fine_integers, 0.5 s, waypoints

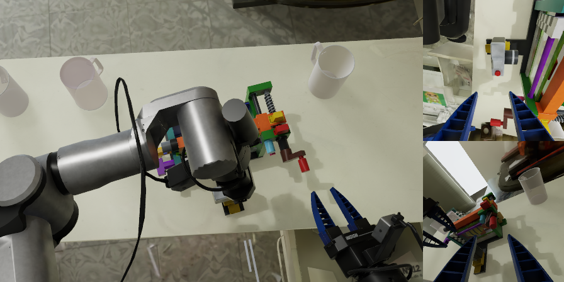R 310 -180 167, 88 43 -19, 27 -80 -54, 49. L 341 -23 171, -4 -24 -97, 95 28 -11, 49. Camera 138 31 1125, 28 1 -96, 2 -100 0
31029,-18042,16667,-20325,1313,-14541,4906,34132,-2322,17089,17929,24193,-3344,4875

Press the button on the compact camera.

31045,-18048,16665,-20334,1298,-14560,4964,34548,-1715,18064,17829,24259,-3288,4948
